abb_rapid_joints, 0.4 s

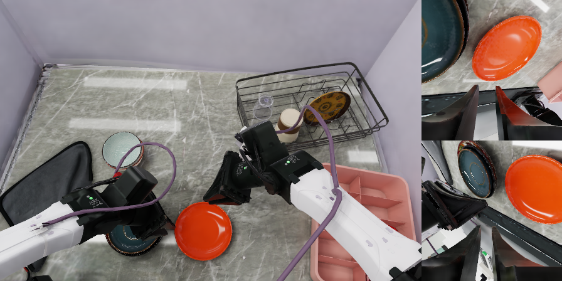R joints 30 86 62 -36 -31 48, 236 -43 164, 12 66 -74, -11 -73 -67, 16. L joints -43 78 46 -34 6 -77, 180 63 93, 23 -38 -90, 48 -76 44, 24. Camera 4 -38 827, 49 0 -87, 3 -100 2
T_ROB_R: MoveAbsJ [30.0,86.4,62.4,-36.4,-30.5,48.3], vmax, fine, tool0;
T_ROB_R: g_MoveTo 15.8;
T_ROB_L: MoveAbsJ [-43.2,77.6,45.7,-33.6,6.4,-76.9], vmax, fine, tool0;
T_ROB_L: g_MoveTo 24.1;

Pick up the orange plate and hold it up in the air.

T_ROB_R: MoveAbsJ [29.8,87.4,62.5,-36.0,-28.8,48.1], vmax, fine, tool0;
T_ROB_R: g_MoveTo 15.0;
T_ROB_L: MoveAbsJ [-43.3,77.6,45.7,-33.6,6.4,-76.9], vmax, fine, tool0;
